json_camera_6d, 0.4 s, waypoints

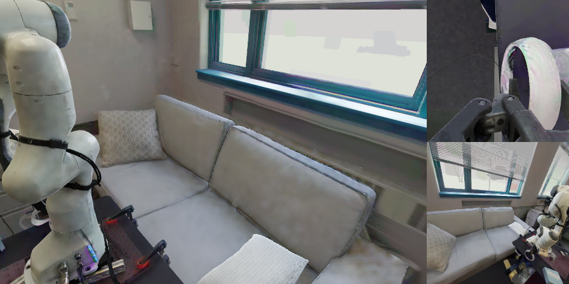R -634 253 888, 17 85 51, 64 29 -71, 35. Camera 1036, 3 -90 -44
{"arm": {"position": [-0.634, 0.253, 0.888], "rotation": [0.745, -0.447, 0.495, 0.644, 0.292, -0.707], "gripper": 0.035}}

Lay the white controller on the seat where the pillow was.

{"arm": {"position": [-0.642, 0.177, 0.860], "rotation": [0.739, -0.453, 0.498, 0.651, 0.288, -0.703], "gripper": 0.000}}
